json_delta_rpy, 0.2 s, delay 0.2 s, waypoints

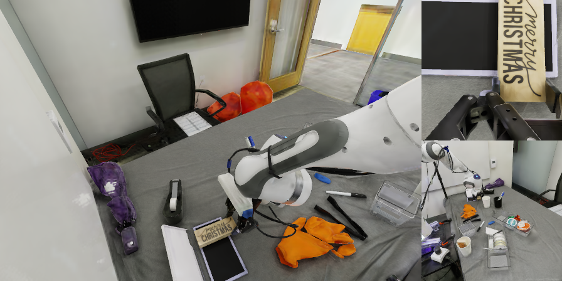R 575 364 27, 9 43 -90, 98 -21 0, 52. Camera 307 606 660, 66 -43 -61, -56 -82 -3

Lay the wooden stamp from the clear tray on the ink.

{"arm": {"position": {"x": -1.8, "y": -0.4, "z": 0.6}, "rotation": {"roll": -0.2, "pitch": -0.1, "yaw": 0.0}, "grip": 0.84}}
